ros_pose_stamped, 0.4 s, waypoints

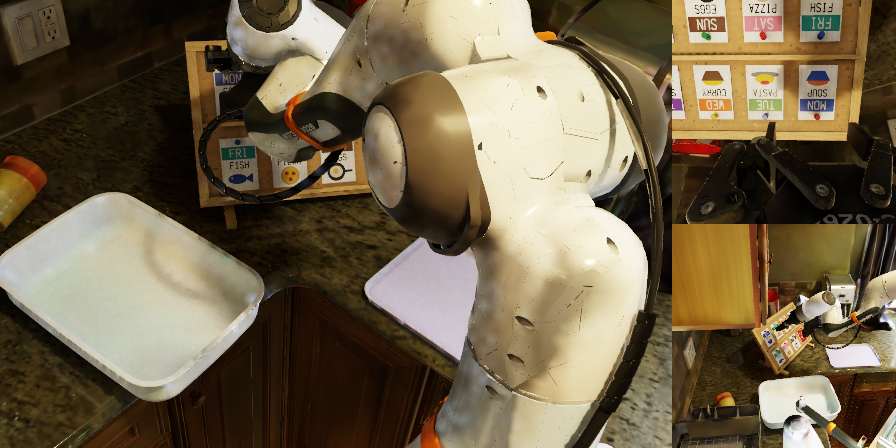R 701 246 269, 73 11 -67, -16 99 -1, 75. Camera -255 192 837, 73 -8 -68, -4 -100 8
pose: {position: {x: 0.7010, y: 0.2461, z: 0.2688}, orientation: {x: -0.074, y: 0.911, z: 0.025, w: 0.404}}
gripper: {position: 0.0750}

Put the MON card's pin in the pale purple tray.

pose: {position: {x: 0.7555, y: 0.2719, z: 0.2401}, orientation: {x: -0.084, y: 0.882, z: 0.041, w: 0.461}}
gripper: {position: 0.0751}
